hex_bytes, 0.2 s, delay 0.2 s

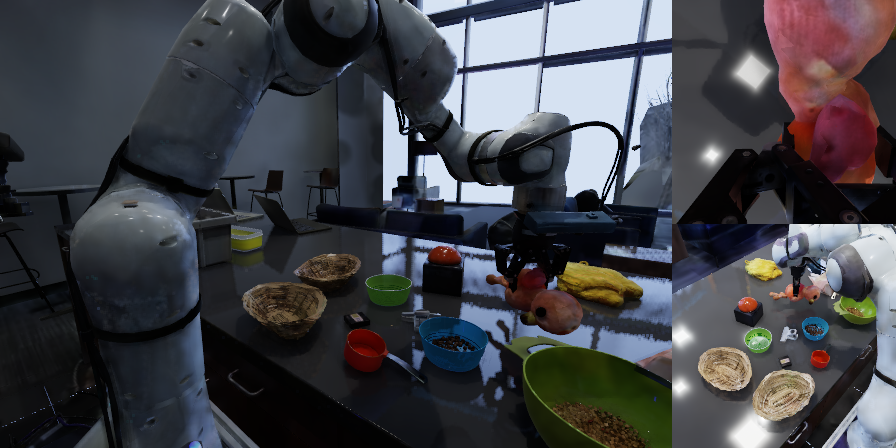R 389 282 630, 0 100 1, -100 0 3, 58. Camera 370, 0 21 98, 100 2 0

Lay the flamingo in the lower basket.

801802808800800800CCF
